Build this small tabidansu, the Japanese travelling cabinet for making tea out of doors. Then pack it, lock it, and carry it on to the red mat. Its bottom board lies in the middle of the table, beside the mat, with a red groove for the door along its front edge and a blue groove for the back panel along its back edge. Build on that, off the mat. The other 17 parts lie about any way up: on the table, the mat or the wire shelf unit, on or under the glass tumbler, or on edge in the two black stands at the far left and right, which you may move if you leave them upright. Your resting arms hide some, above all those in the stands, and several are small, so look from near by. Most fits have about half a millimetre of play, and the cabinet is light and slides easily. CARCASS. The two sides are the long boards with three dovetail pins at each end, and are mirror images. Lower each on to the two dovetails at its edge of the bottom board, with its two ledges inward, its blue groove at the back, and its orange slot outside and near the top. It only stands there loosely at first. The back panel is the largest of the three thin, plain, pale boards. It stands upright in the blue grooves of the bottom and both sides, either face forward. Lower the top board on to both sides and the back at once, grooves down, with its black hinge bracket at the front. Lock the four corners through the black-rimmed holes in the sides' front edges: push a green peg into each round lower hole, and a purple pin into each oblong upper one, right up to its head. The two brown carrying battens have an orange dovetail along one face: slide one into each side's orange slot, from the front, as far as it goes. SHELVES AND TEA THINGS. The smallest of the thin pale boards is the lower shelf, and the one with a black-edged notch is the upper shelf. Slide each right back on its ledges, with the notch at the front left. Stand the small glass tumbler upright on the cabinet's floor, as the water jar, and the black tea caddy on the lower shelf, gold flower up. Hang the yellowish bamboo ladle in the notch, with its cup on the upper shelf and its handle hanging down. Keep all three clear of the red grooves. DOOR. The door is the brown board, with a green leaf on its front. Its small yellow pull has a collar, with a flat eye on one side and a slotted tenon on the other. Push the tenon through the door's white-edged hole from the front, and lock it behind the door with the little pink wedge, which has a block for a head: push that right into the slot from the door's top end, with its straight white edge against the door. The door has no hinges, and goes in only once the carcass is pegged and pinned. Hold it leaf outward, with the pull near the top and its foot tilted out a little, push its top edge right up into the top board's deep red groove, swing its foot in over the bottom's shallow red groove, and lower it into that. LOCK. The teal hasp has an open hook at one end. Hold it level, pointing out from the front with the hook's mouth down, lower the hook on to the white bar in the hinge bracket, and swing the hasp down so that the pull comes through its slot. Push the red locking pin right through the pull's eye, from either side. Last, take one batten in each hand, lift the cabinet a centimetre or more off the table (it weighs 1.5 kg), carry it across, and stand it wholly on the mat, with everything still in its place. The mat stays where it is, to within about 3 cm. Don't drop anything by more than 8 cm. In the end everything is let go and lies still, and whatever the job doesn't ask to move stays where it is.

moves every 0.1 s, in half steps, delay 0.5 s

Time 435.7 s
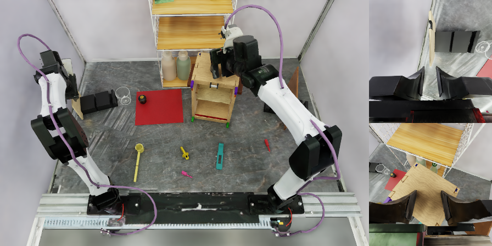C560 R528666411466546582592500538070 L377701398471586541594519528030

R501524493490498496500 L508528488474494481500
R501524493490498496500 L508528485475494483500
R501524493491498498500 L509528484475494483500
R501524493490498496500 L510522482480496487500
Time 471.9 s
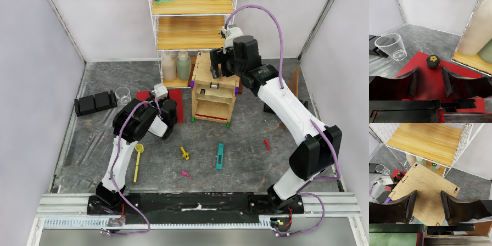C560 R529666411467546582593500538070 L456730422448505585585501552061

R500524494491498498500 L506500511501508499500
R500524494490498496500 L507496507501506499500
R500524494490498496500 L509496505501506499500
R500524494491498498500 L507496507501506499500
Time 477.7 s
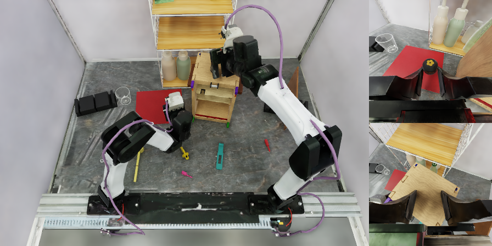C560 R529666411467546582593500538070 L483716398473509596596494528037

R500524494491498498500 L580462448513530504490
R500524494491498498500 L579462458513530504490
R500524494490498496500 L584466470513532506490
R500524494491498498500 L591470480513532506490
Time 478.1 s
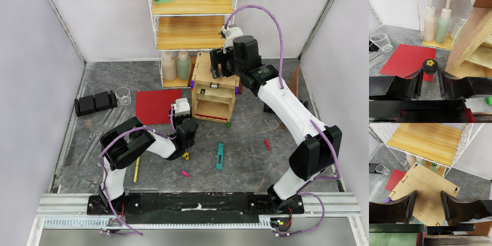C560 R529666411467546582593500538070 L491713391482507598598494518037

R500524494491498498500 L594474486513532506490
R500524494490498496500 L570486488510524507490
R500524494490498496500 L561492493507522507490
R500524494491498498500 L554494497507520507490
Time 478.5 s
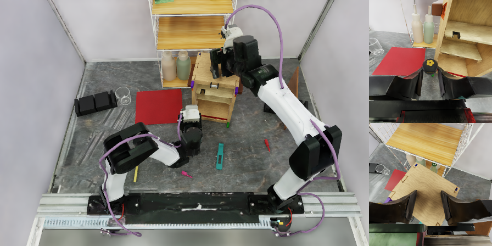C560 R529666411467546582593500538070 L502708385496501600600494504037

R500524494491498498500 L557492500506518505490
R500524494490498496500 L554496500506518505490
R500524494490498496500 L544498496504516504490
R500524494491498498500 L538502497503514506490
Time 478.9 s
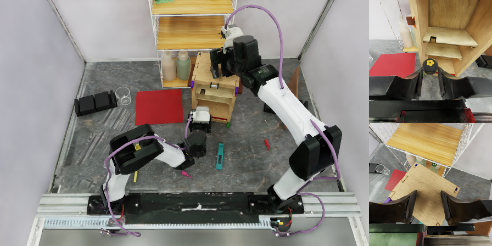C560 R529666411467546582593500538070 L512705384507496600600496493037

R500524494491498498500 L533502500502512504490
R500524494491498498500 L534500504502510504490
R500524494490498496500 L530502506502510504490
R500524494490498496500 L526508504500508506490
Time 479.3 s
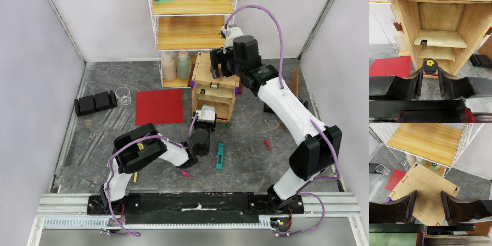C560 R529666411467546582593500538070 L518703386513493599599497487037

R500524494491498498500 L521514503500508506490
R500524494490498496500 L517514502497506506490
R500524494490498496500 L514512502499506504490
R500524494491498498500 L510510501499504504490
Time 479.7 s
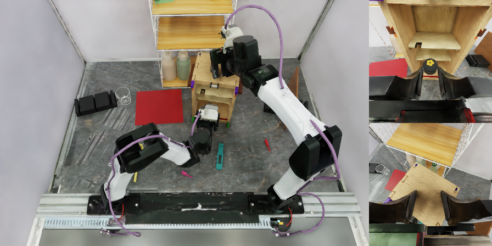C560 R529666411467546582593500538070 L521701386516492598599497484037

R500524494491498498500 L510510501
R500524494491498498500 L508510500
R500524494490498496500 L508510500
R500524494491498498500 L507512501
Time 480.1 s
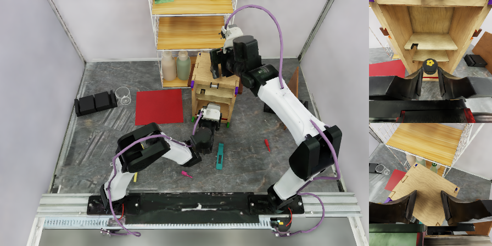C560 R529666411467546582593500538070 L522702387518491598598498482037

R500524494491498498500 L506510500
R500524494490498496500 L503508500
R500524494490498496500
R500524494491498498500
R500524494491498498500
